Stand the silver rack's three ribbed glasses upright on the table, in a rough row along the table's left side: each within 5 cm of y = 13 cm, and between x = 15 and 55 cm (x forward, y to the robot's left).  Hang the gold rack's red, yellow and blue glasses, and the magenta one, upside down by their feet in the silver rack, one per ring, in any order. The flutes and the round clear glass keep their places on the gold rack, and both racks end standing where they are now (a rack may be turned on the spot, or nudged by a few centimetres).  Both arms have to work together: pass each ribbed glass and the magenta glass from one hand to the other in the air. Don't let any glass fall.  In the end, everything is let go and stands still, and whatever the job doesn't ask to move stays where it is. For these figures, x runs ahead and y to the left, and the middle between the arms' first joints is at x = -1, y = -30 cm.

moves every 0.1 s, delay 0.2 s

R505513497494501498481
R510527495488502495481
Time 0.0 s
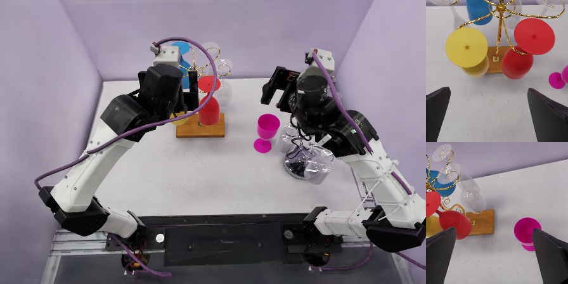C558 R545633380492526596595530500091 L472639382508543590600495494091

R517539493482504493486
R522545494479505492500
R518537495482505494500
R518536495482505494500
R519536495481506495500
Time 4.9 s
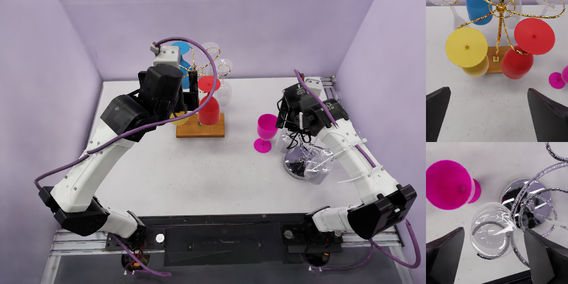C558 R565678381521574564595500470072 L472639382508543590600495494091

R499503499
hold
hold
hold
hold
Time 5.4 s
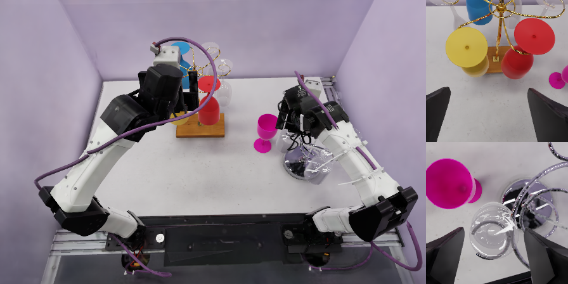C558 R565679380519574565596500471072 L472639382508543590600495494091

hold
hold
R501501500499501500460 L504497501502499494500
R501501500499501500460 L508494502504498488500
R500501500499501500460 L511495499505497481500
R500501500499501500460 L511493497507496476500
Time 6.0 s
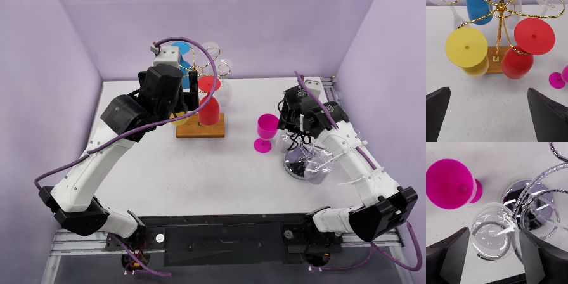C558 R565679381519574565596501471058 L472639382508543590600495494091

R499495495498499500460 L512491493508496472500
R497489491498497500460 L513489491509497470500
R496485490498496502490 L514489492509497470500
R495481491500497503490 L514491493508497470500
R490487498500498504490 L514491493508497470500
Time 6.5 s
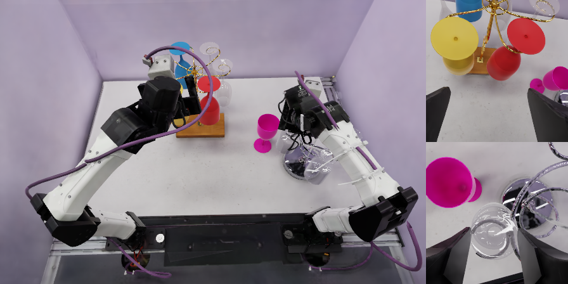C558 R565679379518575563596500472056 L475643379513536592596472498091

R484494505499500504490 L514492493508498470500
R482496507499500504490 L512492493508498470500
R480496507500500503490 L511490493508497469500
R482492504502500503490 L511489494508497469500
R484491501502500503490 L510489493507497469500
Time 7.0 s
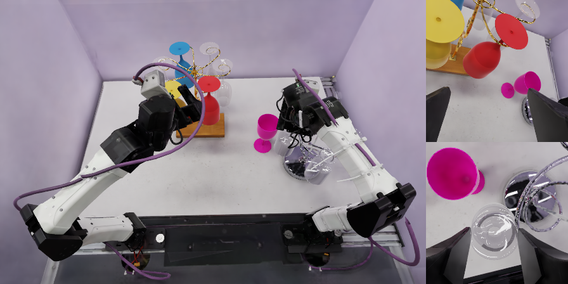C558 R562679379516578560596501473056 L478647376520527594585447497091

R481490501501502503490 L508490494507497470500
R479489502500503503490 L507490493507497470500
R469485502500501508490 L506490493507498469500
R463481502502500512490 L506490493507498469500
R459475501504499519490 L504490493506498469500
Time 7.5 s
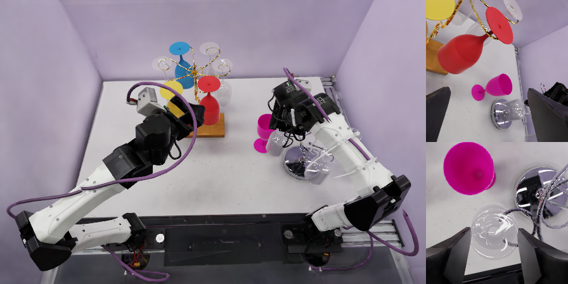C558 R554678379513580559597504474056 L481650372525516596566425495091

R455472501505498525490 L504490492506498469500
R455471502505499529490 L504490491506499469500
R455470504506499531490 L503491491505499469500
R454466506507498533490 L501491491505500469500
R454461507509498535490 L500490491505500469500
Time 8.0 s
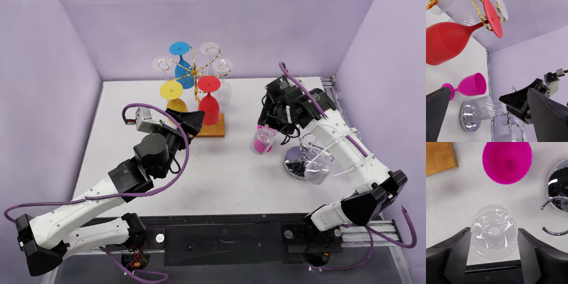C558 R543675378497581558594521475056 L483653369527506596545411492091

R455458506509497536490 L499491490505500469500
R457457506508497536490 L499491489504501470500
R458460505506497536490 L499494489504501471500
R459462506505497536490 L498496489503502472500
R460463505504496535490 L498499489502502473500
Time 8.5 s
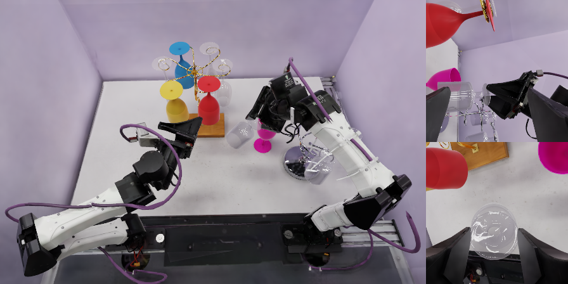C558 R530668379470574560582552477056 L484656366528494596518402489091

R461461503505495534490 L497500488502503474500
R463459501505495533490 L496500488502503475500
R465459499505494531490 L496500488501503477500
R471461498505495526490 L496496491501502480500
R475462497505495523490 L496494492501502483500
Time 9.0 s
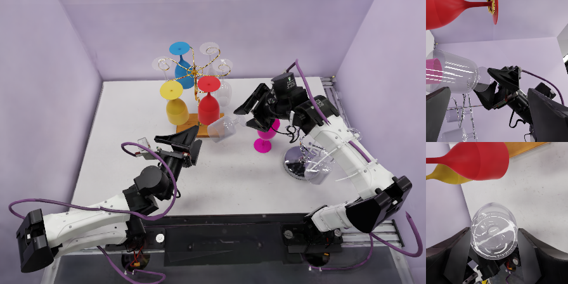C558 R519664380448563558563574476056 L484661362528487595494401488091

R478465496505495521490 L496494494501502485500
R480467494504495519490 L496496494501502487500
R481468494504495517490 L498498494501502489500
R485469495505495515490 L498497495501502491500
R485470494506495514490 L499498496500501492500
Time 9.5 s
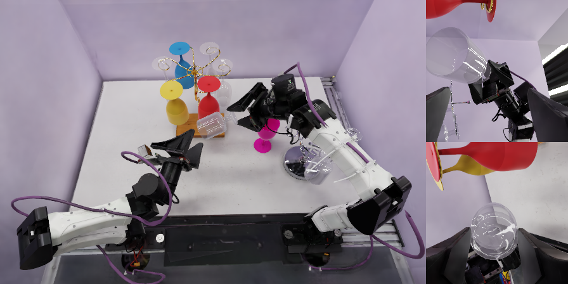C558 R513661380436554555549583474056 L483662360528481594477403487091

R485472493505495514490 L499499496500501493500
R485471493505495514490 L500501496500502493500
R486470493506495513490 L500502497500502495500
R488470493506495511490 L500501498500501496500
R490472493506496510490 L501500498
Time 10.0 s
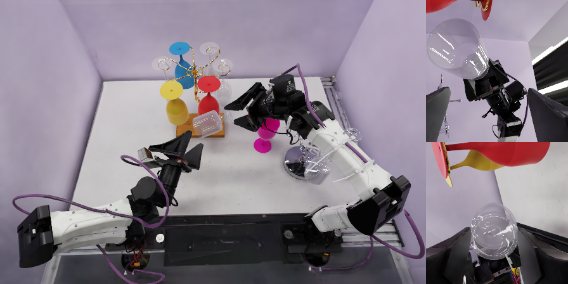C558 R511659380432550553543586474056 L482661359527479594471405487091

R491473493506496509490 L501501498
R491474493507496508490 L502502498
R492474493507496508490 L502502499
R493476494506496507490
R495482496505498506490
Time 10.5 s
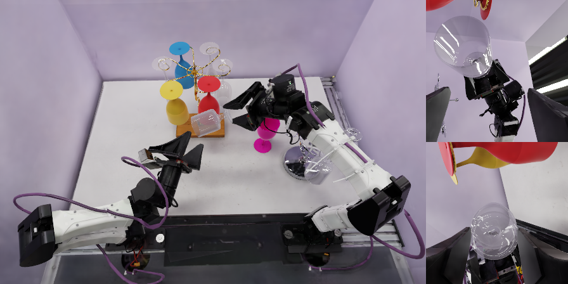C558 R509657379429547553540588476056 L483661358527478594468406487091

R497491500503499503490
R498497501
R499502502
R500504502
R500504501
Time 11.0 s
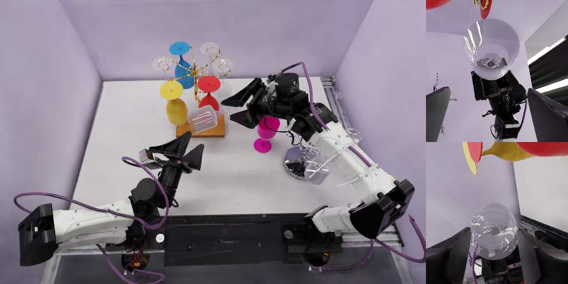C558 R508652378425540553535592481056 L483661358527478594468406487091

R500504502
R500504501
R501504502
R501504502
R501504502
R501504502
R501503502
R501503502
R501503501
R500503501
R500503501
R500502500
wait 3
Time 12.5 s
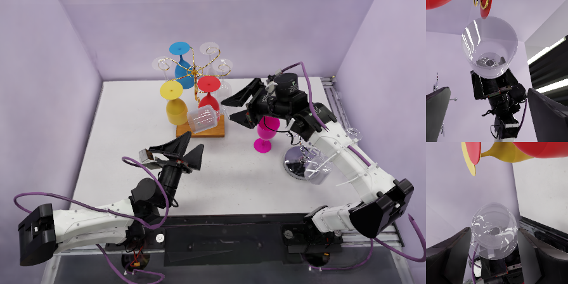C558 R508652378426540554536591481056 L483661358527478594468406487091

hold
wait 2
L506498507499504504500
L513497514499508507500
L512490522500506506500
L508479526501504502500
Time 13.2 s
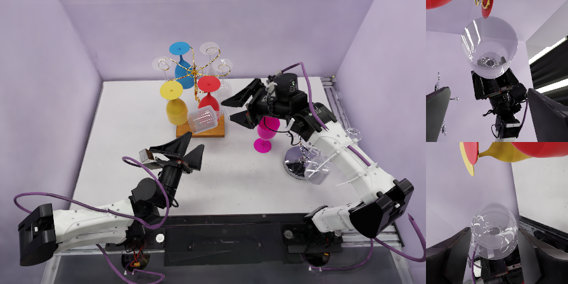C558 R508653378426541553536591480056 L483663359529480594471405489091

L510475521503503498500
L509475516503503496500
L508477513503503496500
L505476513504502495500
L503476513504502495500
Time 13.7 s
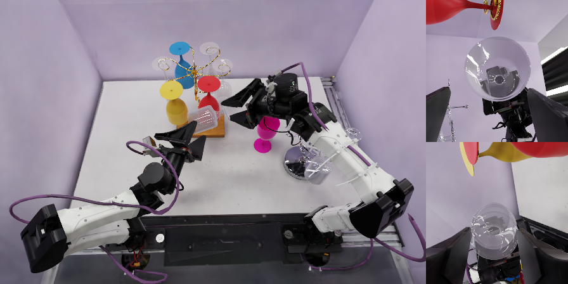C558 R508653378426541553536591480056 L486663368530484594476403491091

L502478511504501495500
L502479510503501496500
R499498498 L502480510503501496500
R499498498 L502481511503501497500
R499498498 L502482511503501497500
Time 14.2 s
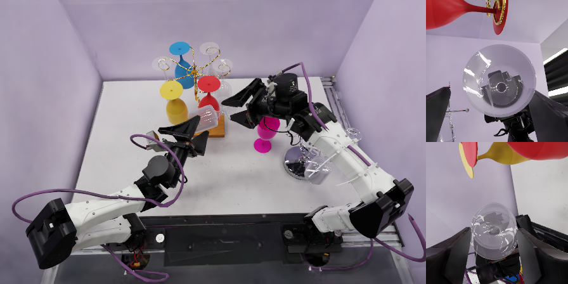C558 R508653378427541554536591480056 L488662372531484594476403491091

R499498498 L501483509503501497500
R499498498 L501484506503501497500
R499498499 L500484504503501497500
R499498499 L500484503503501497500
R499498499 L499484503503501497500
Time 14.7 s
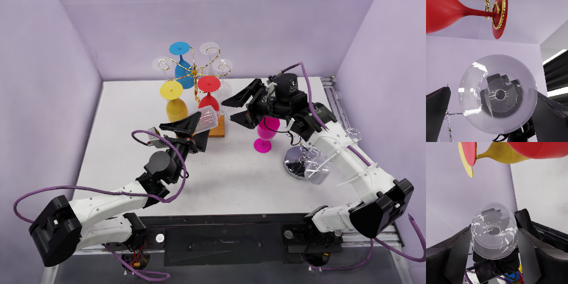C558 R508653378427542554537591480056 L488661375531484594476403492091

R500498500 L499485503503500498500
L499486502502500498500
R501499503 L500488500
R502499504 L500493500
R502499504 L499498500
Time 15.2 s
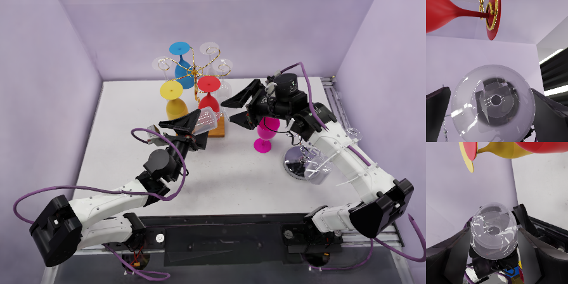C558 R507653377425541551536591480056 L488659376531482593474404490091

R502500504
R502500503
R502500503
R502500502
R501501502 L499498499
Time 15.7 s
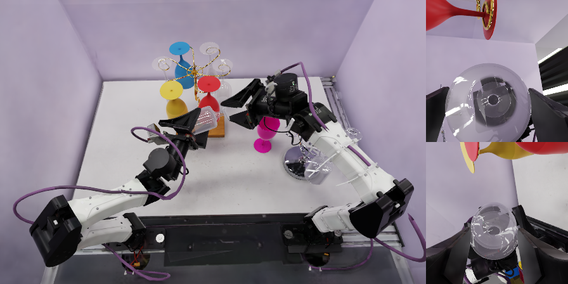C558 R507652377425541552536591480056 L488658376531482593474404490091

L499498499
hold
hold
hold
hold
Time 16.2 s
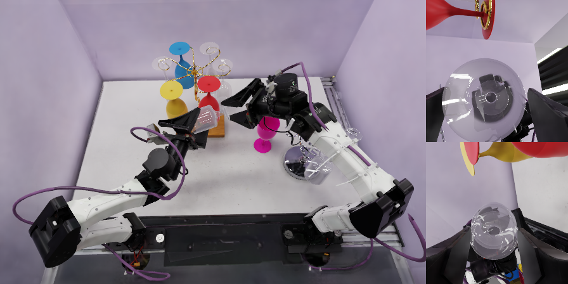C558 R508652378426541553536591480056 L488657376531481593474404490091

L500501500500500500460
L500501500500500500460
L500501500500500500460
L500500500501500500460
L500500500501500500460
L500500500501500500460
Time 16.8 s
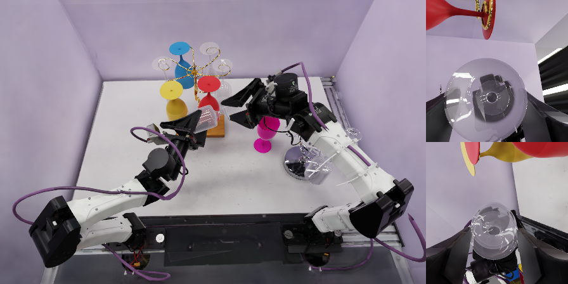C558 R508652378426541553536591480056 L488658376531482593474404490069

hold
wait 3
R500501499499500500516
R500501499499500500516
R500501499499500500516
R501503498
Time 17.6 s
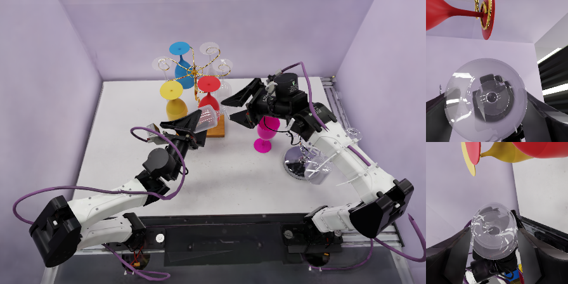C558 R508652378426540554535592481069 L488658376531482593474404490069

R501504498 L499498498
R501504498 L499498499
R501504498 L499498499
R509506496496499497500 L495507497498502500490
R518508494495498495500 L490516495497503503490
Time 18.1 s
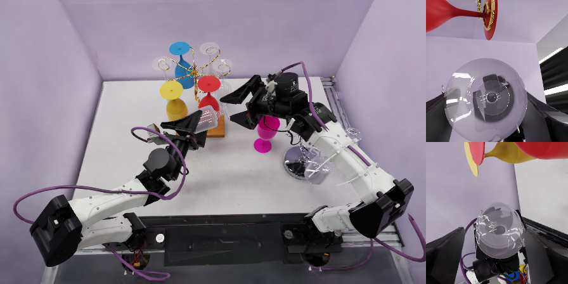C558 R508651378425539554535592482071 L488658376531482593475404490069

R531509494494501492500 L484523496496502507490
R542508495495505489500 L482525498496502511490
R535504494497505490500 L488520499497502510490
R537499492498507488500 L486526502497501516490
R540499493498509486500 L483533505496500521490
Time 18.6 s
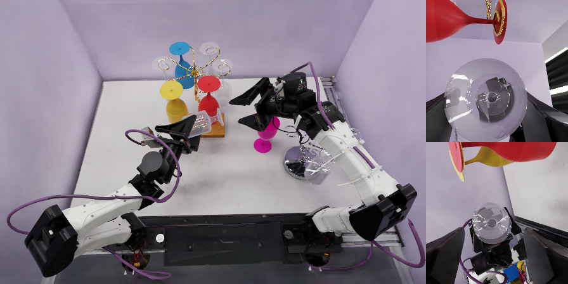C558 R518655378431548554540588473071 L482664375533485593481402491069

R533500495498508488500 L485529504496499519490
R539502496498510486500 L483532505496499521490
R541504494497511484500 L484535504495500523490
R548503493497513482500 L477542506494499527490
R553502492497514481500 L473544507494498529490
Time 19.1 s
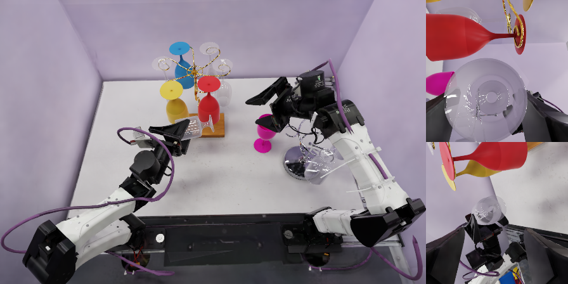C558 R528653376441555559545583467071 L476671377533493594499400494069

R554503490496514480500 L474544505493499529490
R554505489495514480500 L474544504493500530490
R554506489494514479500 L473543504492500530490
R554507488493514479500 L471542504492500530490
R554505487493514479500 L469539506492500530490
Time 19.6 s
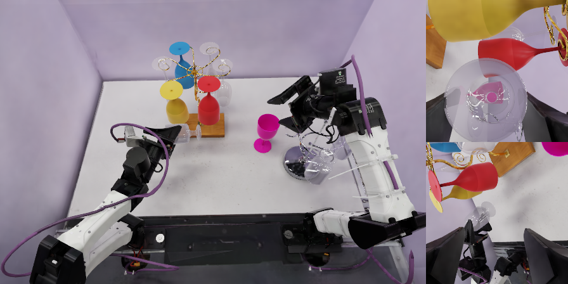C558 R548652375465566566553572456071 L463686381527511596533406502069

R554505488493514479500 L467535508493500530490
R552507490492514480500 L465530513493500529490
R550508491491513480500 L464523516493499528490
R539508493492510484500 L473512514495500522490
R537507495492509484500 L473500518498500521490
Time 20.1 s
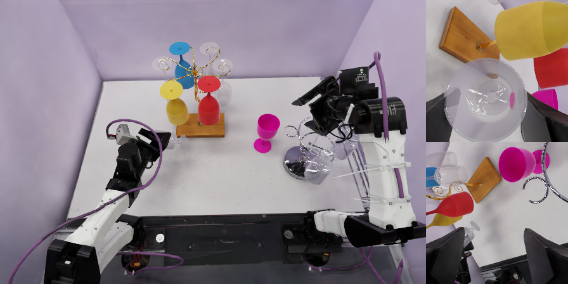C558 R565650371491572568556560444071 L448701384516529594562423513069

R538506495493509484500 L471494521500500521490
R536505497493509485500 L470492523500500519490
R537505498493510485500 L466495525499499520490
R537506499492510485500 L465495525498499520490
R537505500493510486500 L466494525498499519490
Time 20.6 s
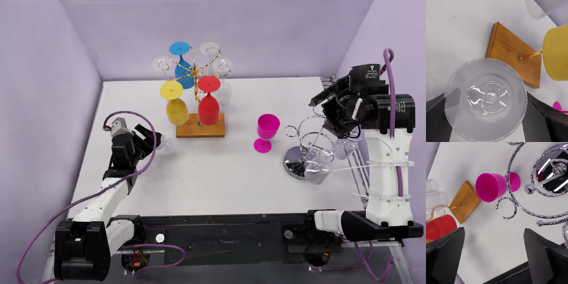C558 R576651370508575565557550435071 L436706390506539592578440520069

R538506501492510486500 L464494526498499520490
R538507501492510485500 L462495526497499521490
R537507502491509486500 L462495526497499520490
R536510501490509486500 L459495527497499521490
R536510501490509487500 L457494527498498521490
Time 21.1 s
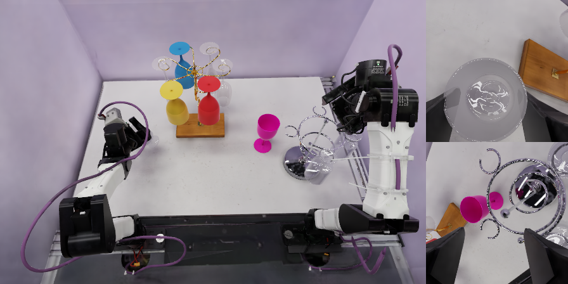C558 R587652372524577559554540426071 L423708398496544590588460524069

R534511501490509487500 L455493527498498522490
R533514499489509487500 L453494528498497521490
R532517498487508487500 L453492530498497521490
R531519498487508487500 L454491530499497519490
R532524497484508487500 L457494529500497518490
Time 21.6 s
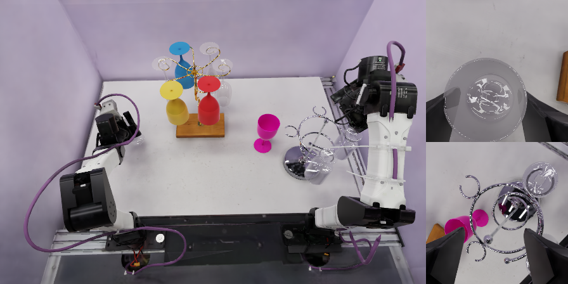C558 R597655373538577551550529419071 L408712405486549586594481527069

R531526496484508487500 L461496525500497516490
R528523497485507488500 L468496522501497514490
R525520496487506489500 L476497516501497510490
R522516497489505490500 L483496512502497508490
R520514497490505491500 L486496510502497506490
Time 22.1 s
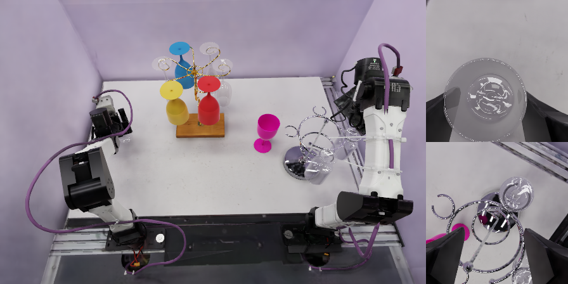C558 R603661372548579539546515413071 L398717411479551583596494528069

R518513497490504492500 L488497509502497505490
R517511498491503493500 L488498507502497504490
R515510497492503494500 L489497506502497504490
R514510497492503494500 L489497506502497504490
R514511497491503493500 L491499507502497503490
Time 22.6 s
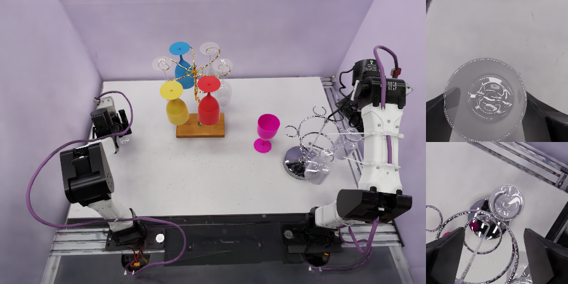C558 R607664372553578533544509411071 L396720413478551583596498527069

R514512497490503493500 L491503507502497503490
R514511497491503493500 L492502505502497503490
R512509497492502494500 L492499504502497503490
R511507497493502495500 L493500501500497502490
R510506497494501495500 L493500500500497502490
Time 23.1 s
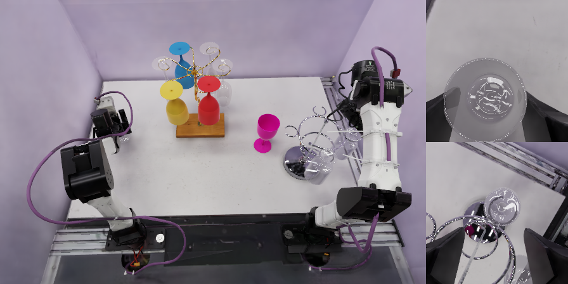C558 R609666371555578530542505410071 L395720415477549584596498527069

R510506497494501495500 L493501500500497502490
R509506497494501495500 L493501500500497502490
R508504497494501496500 L494501500499497502490
R506503498496501497500 L495500499
R503502498497501499500 L497500500
